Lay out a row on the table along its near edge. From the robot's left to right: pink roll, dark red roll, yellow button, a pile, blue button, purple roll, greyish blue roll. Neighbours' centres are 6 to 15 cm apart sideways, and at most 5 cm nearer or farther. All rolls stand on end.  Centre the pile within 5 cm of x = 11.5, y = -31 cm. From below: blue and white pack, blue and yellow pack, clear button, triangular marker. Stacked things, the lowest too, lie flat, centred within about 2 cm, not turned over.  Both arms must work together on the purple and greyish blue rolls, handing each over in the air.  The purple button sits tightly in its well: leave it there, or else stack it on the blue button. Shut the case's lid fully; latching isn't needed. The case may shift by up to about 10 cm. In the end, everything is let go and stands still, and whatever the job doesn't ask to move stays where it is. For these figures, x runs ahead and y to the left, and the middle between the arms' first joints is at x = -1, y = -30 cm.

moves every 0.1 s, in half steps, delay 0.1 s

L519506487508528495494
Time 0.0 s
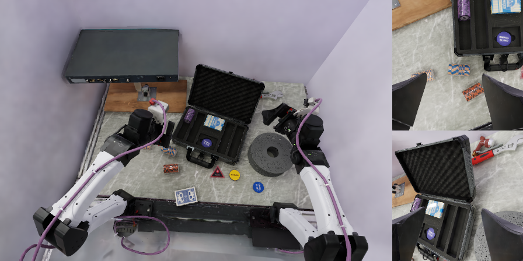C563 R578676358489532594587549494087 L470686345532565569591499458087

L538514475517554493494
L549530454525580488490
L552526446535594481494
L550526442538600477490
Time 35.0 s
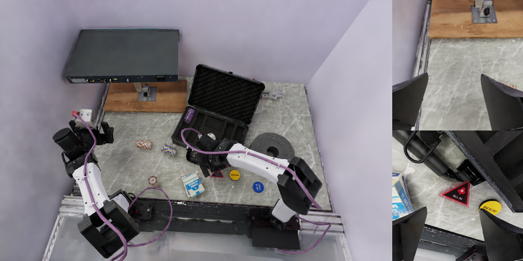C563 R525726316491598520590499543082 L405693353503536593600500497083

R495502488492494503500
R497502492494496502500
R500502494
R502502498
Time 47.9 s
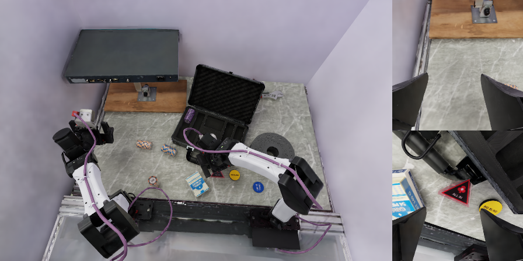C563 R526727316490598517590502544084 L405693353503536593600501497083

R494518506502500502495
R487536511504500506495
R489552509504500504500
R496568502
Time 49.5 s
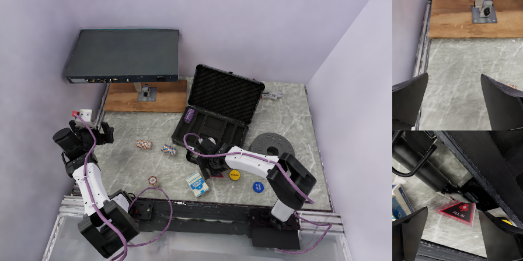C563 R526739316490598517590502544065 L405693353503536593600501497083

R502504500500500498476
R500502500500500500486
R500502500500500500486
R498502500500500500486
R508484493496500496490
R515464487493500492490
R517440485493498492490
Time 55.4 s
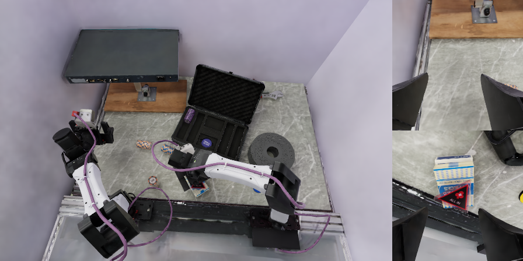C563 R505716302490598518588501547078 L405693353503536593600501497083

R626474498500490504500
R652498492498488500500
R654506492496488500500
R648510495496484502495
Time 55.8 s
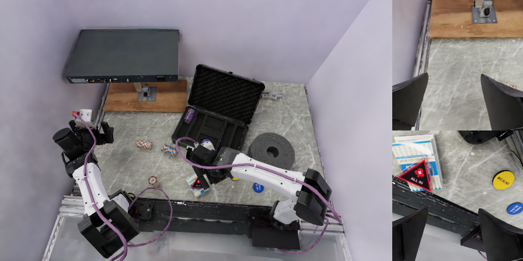C563 R529714302491598518588499547078 L405693353503536593600501497083

R644514495496482504495
R642518495498480504493
R640522495498478504500
R626526500500482506494
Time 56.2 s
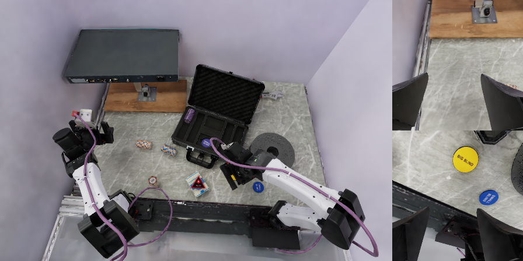C563 R555717302491598517588500548071 L405693353503536593600501497083

R615532505502486506500
R578542500500492506500
R546552493496496504500
R512538495496492506500
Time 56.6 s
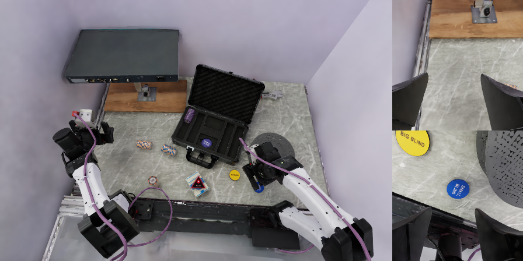C563 R573724302492598518590499544068 L405693353503536593600501497083

R492520501498492506500
R486502507501494508500
R486500505501496508500
R486500501498496506500
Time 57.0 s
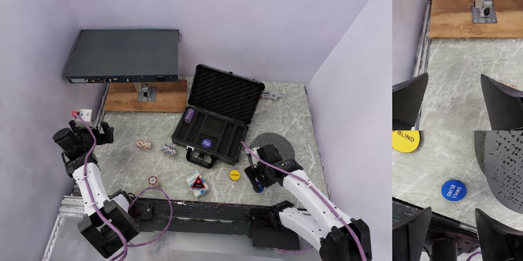C563 R573726302492598518589499546068 L405693353503536593600501497083

R488500501498496506500
R490500499498496504500
R492500499
R494498500
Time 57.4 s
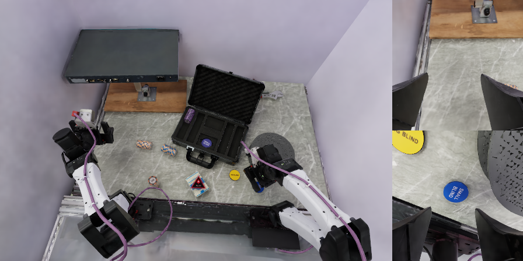C563 R572726302489598517588501547068 L405693353503536593600501497083

hold
hold
hold
hold
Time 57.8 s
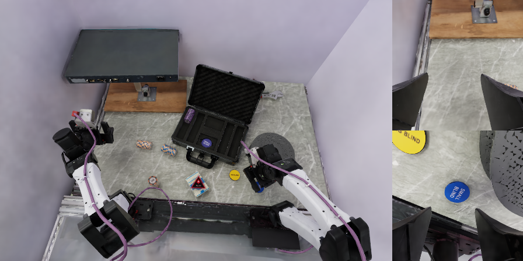C563 R572726301489598517588502547068 L405693353503536593600501497083

R501516510504500502500
R504536520508498503500
R505552516508498503500
R510562505502500502500
R508552501
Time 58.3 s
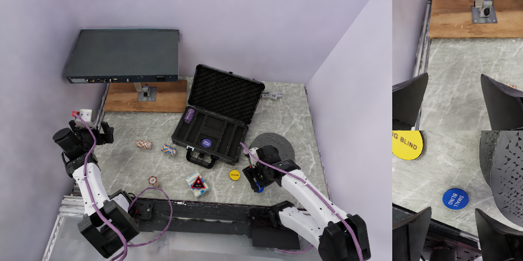C563 R573732302488598518587502549068 L405693353503536593600501497083

R504542504
R504536498500502500500
R505534492498502498500
R505526492
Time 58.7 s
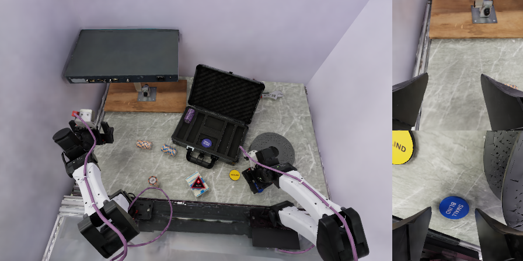C563 R573737302488598518587502549068 L405693353503536593600501497083

R506518494
R506510498
R506508498
R508508495
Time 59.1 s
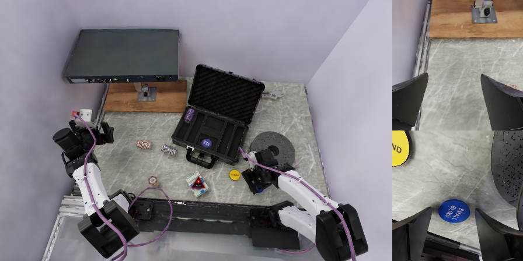C563 R573739302488598518587502549068 L405693353503536593600501497083

R508508493
R508506493498504498466
R506506494498502498466
R503506492496502500475
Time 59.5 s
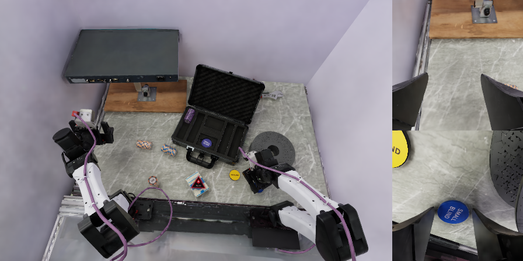C563 R573739303488598518587501548048 L405693353503536593600501497083

R505506490496502498486
R505506490496502498486
R505506490496502498486
R508484477490502497490
R513464463484502495490
R508438477490502497490
R500412506502502502490
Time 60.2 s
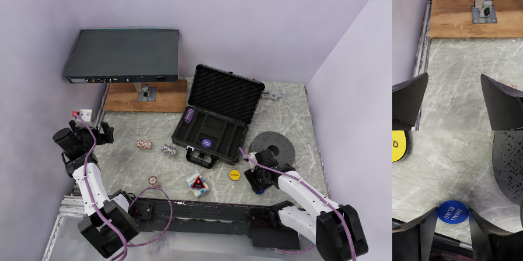C563 R574737298490599513588503548048 L405693353503536593600501497083

R494422523508502503490
R495446516506502504490
R500474500
R502482496
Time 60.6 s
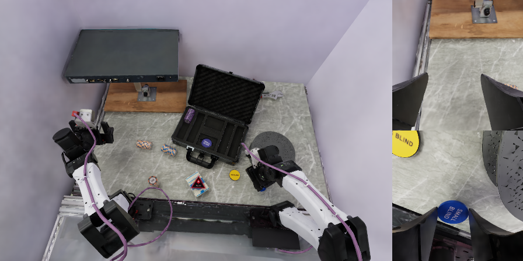C563 R574730301489598517588502548048 L405693353503536593600501497083

R498480502
R498480504
R496482506
R496486506
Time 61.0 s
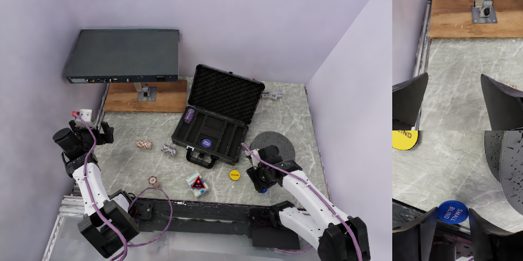C563 R574729301489598516588502548048 L405693353503536593600501497083

R496492504
R498496502
hold
hold
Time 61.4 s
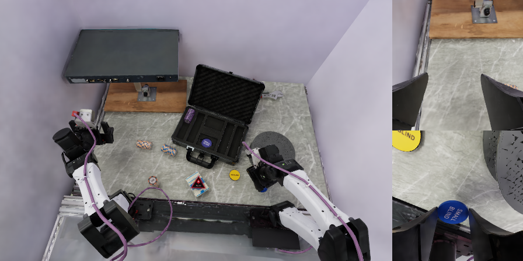C563 R574728301489598516588502548048 L405693353503536593600501497083

hold
R465498509504510500490
R429496513506522502490
R379496515506520502490
R347498520506518502490
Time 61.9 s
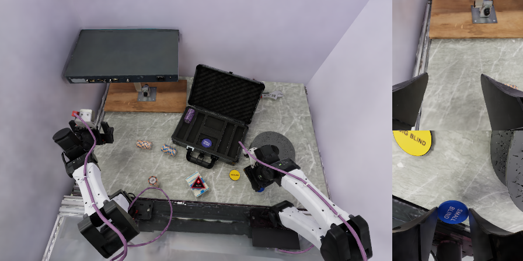C563 R565727301487598516588504547048 L405693353503536593600501497083

R339504520506514502490
R339506522508512503490
R363520522510510503490
R385530523510508503490
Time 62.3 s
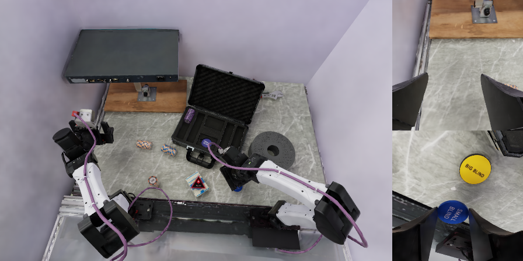C563 R541727302487598514587504549048 L405693353503536593600501497083

R429544517510506501490
R465550515508504499490
R489542511508504499490
R500540506506502498490
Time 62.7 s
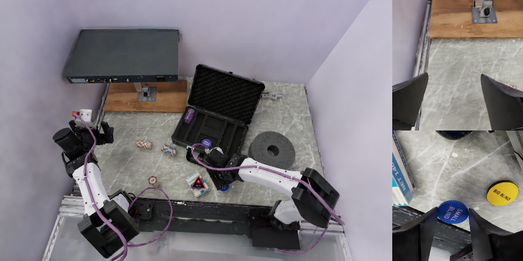C563 R532732303486598515587505548048 L405693353503536593600501497083

R510540499504502494490
R516542495503502492490
R517540493501502492490
R517536493503502492490
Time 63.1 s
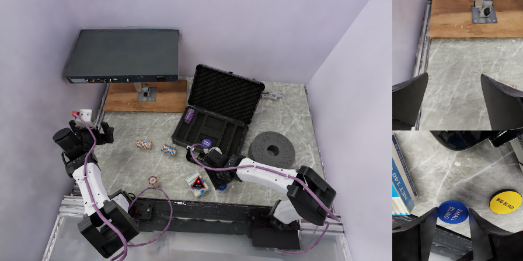C563 R531735304485598516588506548048 L405693353503536593600501497083

R517532493501502492490
R517530493501502490490
R519528491501502490519
R519526491501502490519
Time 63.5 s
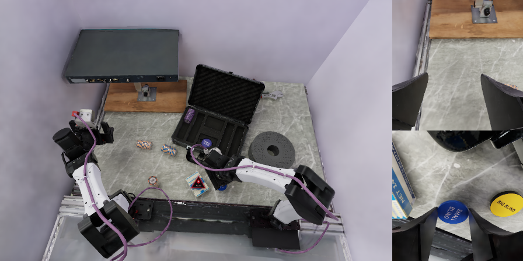C563 R531736304485598516588506548049 L405693353503536593600501497083

R517522493503502492517
R517522493503500492500
R529500486499500486500
R536474477495500482500
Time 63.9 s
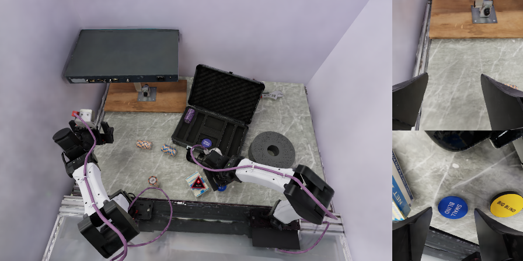C563 R532737303487598516588504548066 L405693353503536593600501497083

R529444482495500486500
R515420491497500492500
R515408517504508502500
R525410536506516504500
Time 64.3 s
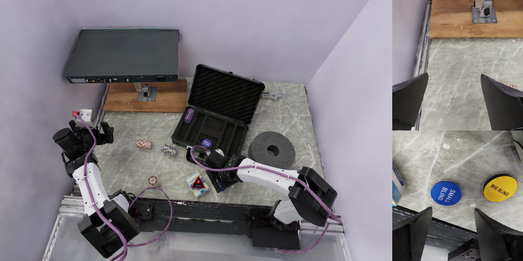C563 R534730302491599514588501547066 L405693353503536593600501497083

R557434566506534504500
R579452592506548504500
R572492573504540502500
R552522544502524500500
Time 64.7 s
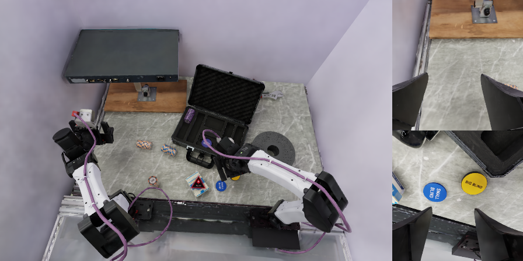C563 R544723313493598518597502525066 L405693353503536593600501497083

R521522516502506500500
R508520503
R504510504
R502506506
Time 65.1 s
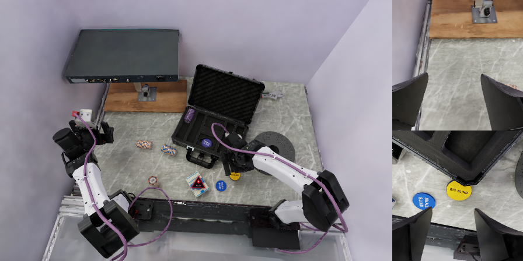C563 R546725315493598519597503522066 L405693353503536593600501497083

R504506502
R506506502
R506506500
R506504500
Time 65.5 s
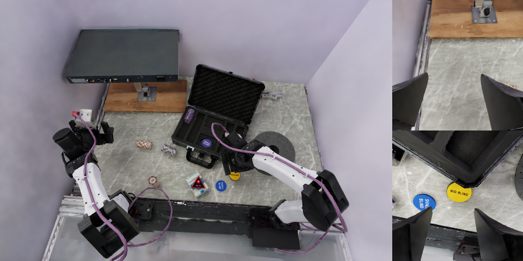C563 R546726315493598519597502523066 L405693353503536593600501497083

R504504498
hold
hold
hold
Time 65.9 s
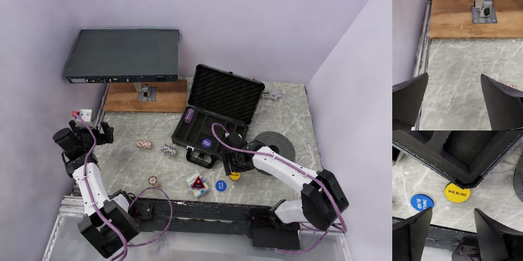C563 R547726315493598519597502523066 L405693353503536593600501497083

hold
R498518506504500502500
R497538514506500506500
R501552512506500504500
R501554510
R497542510504500504500
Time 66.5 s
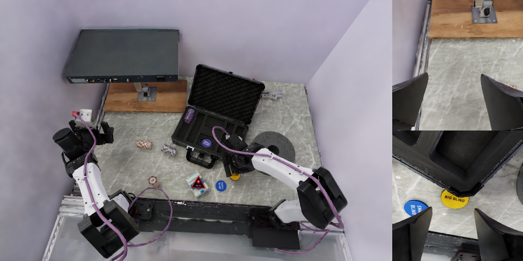C563 R548733315494598519597502523066 L405693353503536593600501497083

R495534510
R495526508502500502500
R498522502
R496514500
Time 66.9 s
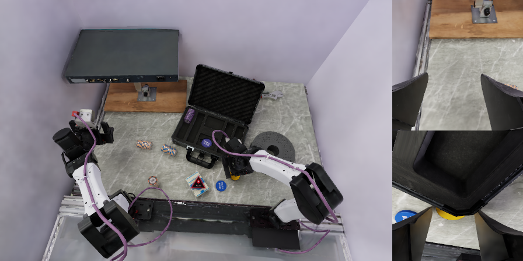C563 R549739315494598519597502523066 L405693353503536593600501497083

R496506500
R496504500
R496504500
R496504500
R496504500
R496504500500500500468
R496504500500500500468
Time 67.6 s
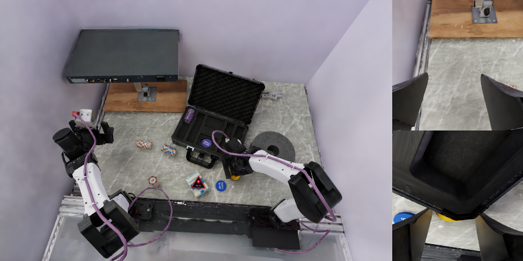C563 R549739315494598519597501523058 L405693353503536593600501497083

R496504500500500502476
R496504500500500502486
R496504500500500502486
R496504500500500500486
R503484490496500498490
R510464479492500495490
R505438492496500498490
R494412504502500502490
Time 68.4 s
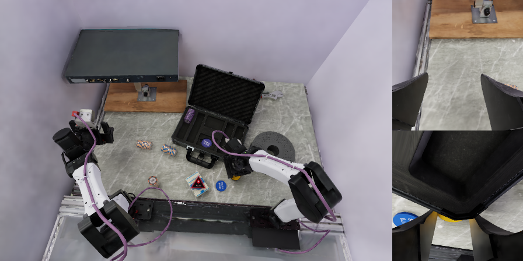C563 R550738313496599516597500523049 L405693353503536593600501497083

R487416515506500506490
R485432517509500507490
R496460504
R502472496
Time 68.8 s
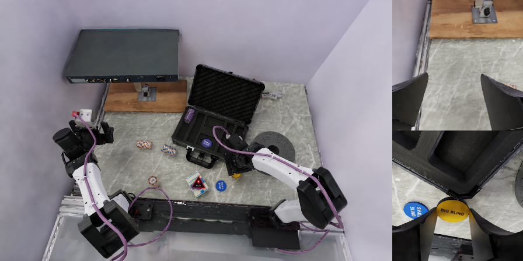C563 R549731315494598519597501523049 L405693353503536593600501497083

R498472498
R496472502
R494474504
R495478508
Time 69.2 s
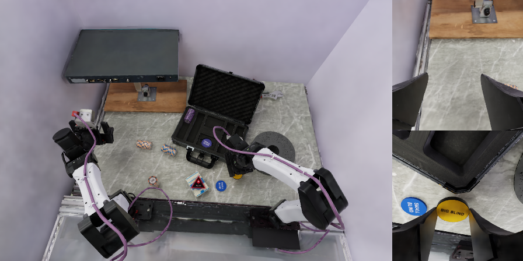C563 R549729314494598518597501523049 L405693353503536593600501497083

R496488504
hold
hold
hold
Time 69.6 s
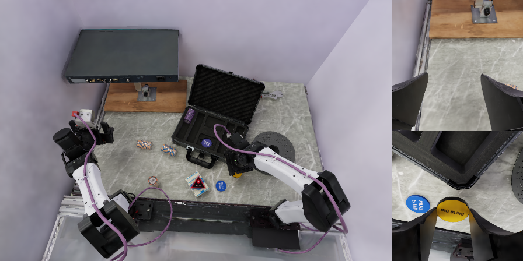C563 R549728315493598519597502523049 L405693353503536593600501497083

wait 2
R475490490498490496490
R450478480494482494490
R410460471494466494490
R385452465493458492490
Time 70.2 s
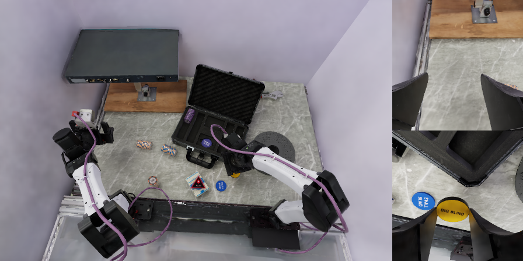C563 R541723314491598519595502531049 L405693353503536593600501497083

R375450459493452490490
R372448458493450490490
R375450459493450488490
R377454459493448488490
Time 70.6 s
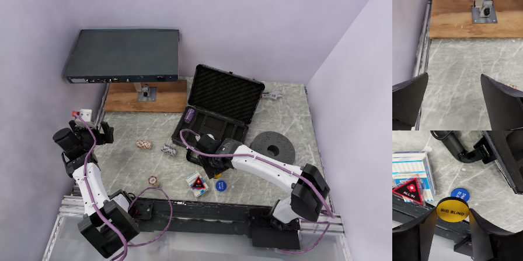C563 R518713309486598516583503555049 L405693353503536593600501497083

R367464462495444488490
R359474463497442492490
R351512469500444496490
R350548473502448502490
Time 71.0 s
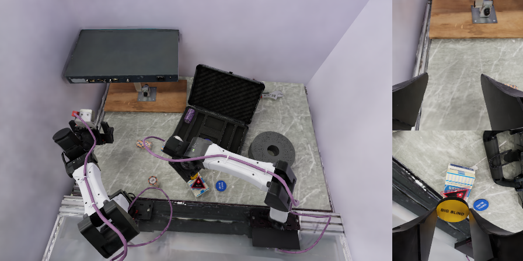C563 R492706306480597513566503575049 L405693353503536593600501497083

R392598482502464502490
R429632491502476502490
R470634496502488500490
R488628499500494498490
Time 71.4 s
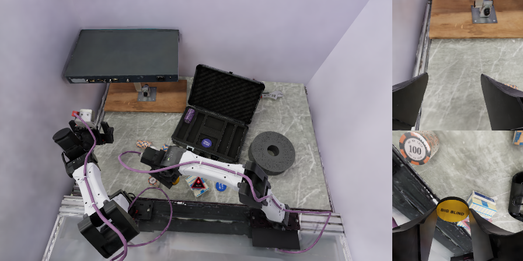C563 R479720303479597510555503584049 L405693353503536593600501497083

R496608496500494496490
R502592496500494496490
R504572494
R506560494
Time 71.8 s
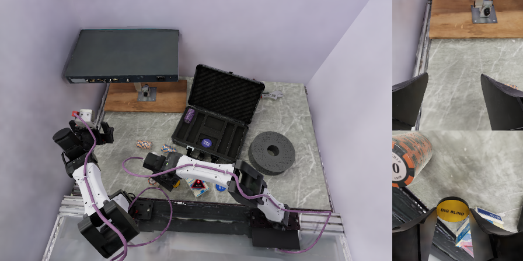C563 R480731303480598510554503584049 L405693353503536593600501497083

R506552494500496496490
R506550494500496496490
R508548493498496494490
R511548491498496494490
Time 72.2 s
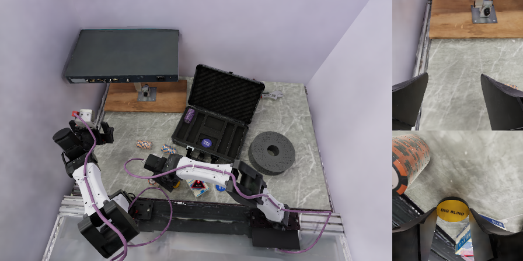C563 R479734303479597510554503584049 L405693353503536593600501497083

R511544491497496492490
R513542491497496492490
R513538491499496492519
R511534491500496494519
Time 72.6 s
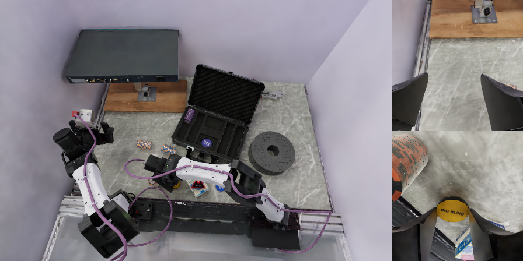C563 R479736303480597510554503584050 L405693353503536593600501497083

R511532491500496494517
R511532491498496494500
R521508488497496490500
R529482486495496486500
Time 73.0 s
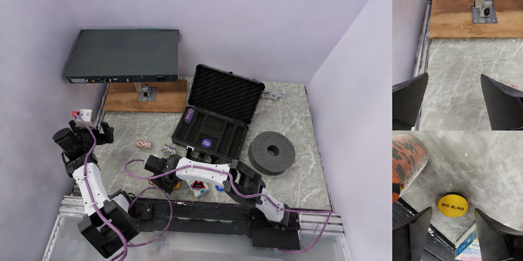C563 R480737303480598510554503584066 L405693353503536593600501497083

R525452486497496486500
R519428489497496490500
R485398507504490506500
R461382521509486519500
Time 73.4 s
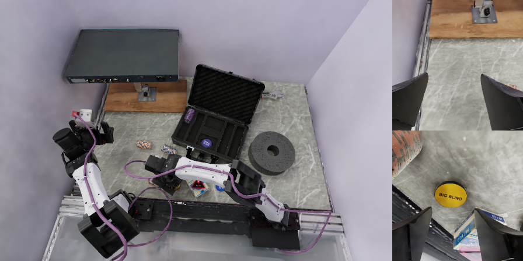C563 R482732302486599508553501585066 L405693353503536593600501497083

R413380565521474544500
R374384604531464566500
R354400634536458579500
R341410655539458589500
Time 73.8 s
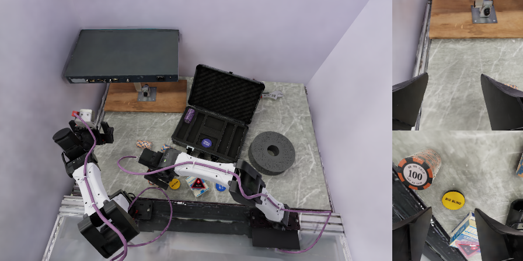C563 R469722310465593512540503592066 L405693353503536593600501497083

R346428658535460592495
R345444650533458590495
R354472639526460582493
R368490630524464574500
